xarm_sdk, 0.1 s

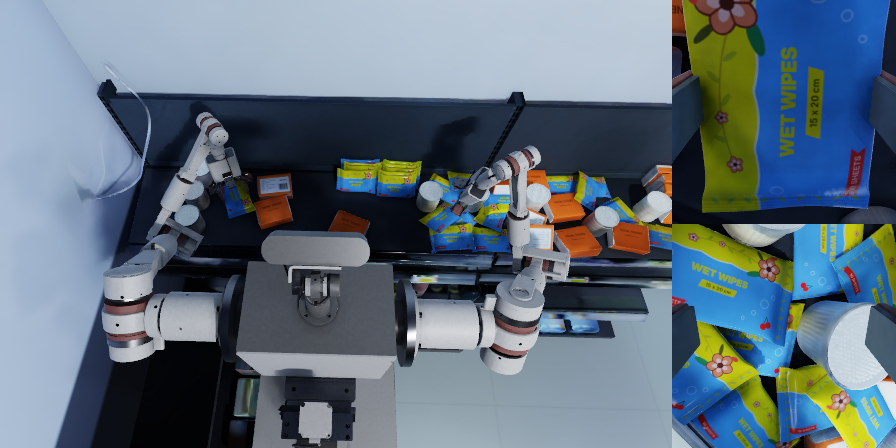R 451 -398 133, 35 0 -94, 82 -49 30, 78. L 481 308 55, -12 -6 -99, -41 91 0, 73. Camera -198 -33 1171, 47 1 -88, 3 -100 0
right.set_servo_cartesian([451.2, -397.8, 133.3, 162.3, -9.9, 62.0])
right.set_gripper_position(850)
left.set_servo_cartesian([481.3, 307.7, 54.8, -179.9, -7.6, -155.7])
left.set_gripper_position(791)

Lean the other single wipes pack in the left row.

right.set_servo_cartesian([451.3, -397.9, 133.3, 162.2, -9.9, 62.1])
right.set_gripper_position(846)
left.set_servo_cartesian([482.7, 269.2, 77.7, -175.9, -5.2, -150.8])
left.set_gripper_position(680)
